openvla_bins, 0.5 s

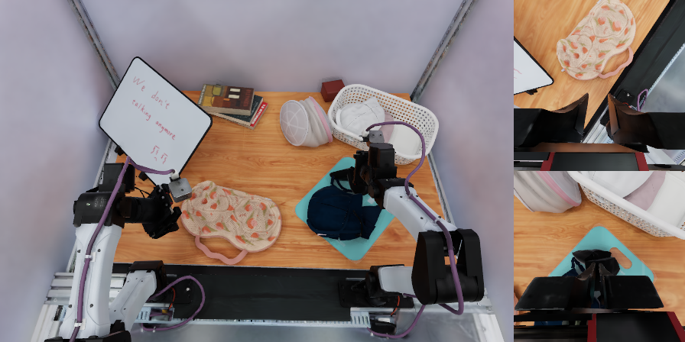R 315 3 1004, 0 -32 95, 100 0 0, 9. L -213 125 818, 56 13 82, 49 74 -46, 37. Camera 955, -1 -51 -86

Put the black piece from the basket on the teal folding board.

131 143 128 125 129 128 0 128 128 128 128 128 128 114
